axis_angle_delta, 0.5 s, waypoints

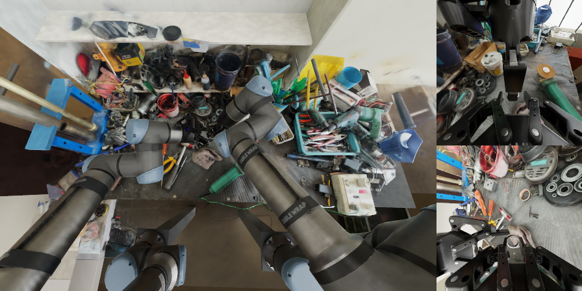R 525 21 169, -21 53 -82, 29 -77 -57, 32. L 518 34 180, 24 -64 -73, -93 -36 0, 55. Camera 290 -16 786, 28 1 -96, 2 -100 0

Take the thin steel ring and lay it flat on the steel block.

right position: 0.0 0.0 0.0; gripper: 0.0
left position: 0.3 -0.9 -1.3; rotation: -0.35 0.83 0.44 0.2; gripper: 5.5
